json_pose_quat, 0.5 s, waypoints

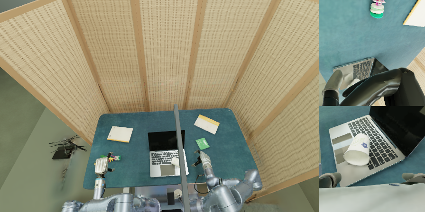R 331 -201 104, 21 74 -64, 92 -37 -12, 96, tips -15 70 134, -26 158 142, -33 74 91, -46 78 77, -59 77 63. L 298 402 195, 42 -53 -73, 90 17 40, 96, tips 8 79 128, 13 166 132, 34 86 85, 42 90 62, 55 91 47. Camera -80 52 1272, 63 0 -78, -3 -100 -2
{"right": {"position": [0.331, -0.201, 0.104], "rotation": [0.282, -0.763, -0.486, -0.318], "gripper": 0.096, "thumb": [-0.015, 0.070, 0.134], "index": [-0.026, 0.158, 0.142], "middle": [-0.033, 0.074, 0.091], "ring": [-0.046, 0.078, 0.077], "little": [-0.059, 0.077, 0.063]}, "left": {"position": [0.298, 0.402, 0.195], "rotation": [0.361, 0.641, 0.675, -0.050], "gripper": 0.096, "thumb": [0.008, 0.079, 0.128], "index": [0.013, 0.166, 0.132], "middle": [0.034, 0.086, 0.085], "ring": [0.042, 0.090, 0.062], "little": [0.055, 0.091, 0.047]}}

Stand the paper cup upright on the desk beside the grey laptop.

{"right": {"position": [0.312, -0.147, 0.084], "rotation": [0.364, -0.813, -0.362, -0.276], "gripper": 0.094}}
